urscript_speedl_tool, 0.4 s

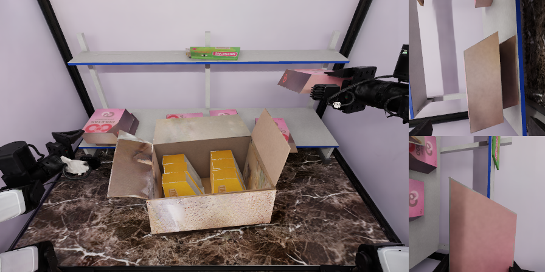R 320 264 517, -40 25 88, -1 -96 27, 46. L -389 465 504, 35 15 92, -6 99 -14, 90. Camera 653, -1 65 76, 100 1 0

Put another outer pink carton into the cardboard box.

speedl(in_tool([0.107, 0.045, -0.019, 0.16, 0.10, 0.07]), a=5) # right
rq_move(130) # right
speedl(in_tool([0.000, 0.000, 0.000, 0.00, -0.01, 0.00]), a=5) # left
rq_move(0) # left
